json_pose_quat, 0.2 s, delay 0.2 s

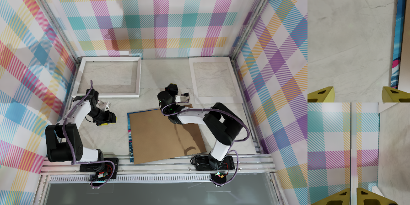R 389 -105 174, 95 -26 -17, -18 -1 -98, 2. L 218 258 73, -1 -34 -94, 2 -94 34, 45. Camera -160 -3 951, 50 1 -87, -1 -100 -2
{"right": {"position": [0.389, -0.105, 0.174], "rotation": [0.376, -0.479, 0.596, -0.523], "gripper": 0.002}, "left": {"position": [0.218, 0.258, 0.073], "rotation": [0.172, 0.985, 0.007, -0.005], "gripper": 0.045}}

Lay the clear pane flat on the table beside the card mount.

{"right": {"position": [0.405, -0.105, 0.156], "rotation": [0.367, -0.491, 0.620, -0.489], "gripper": 0.000}}
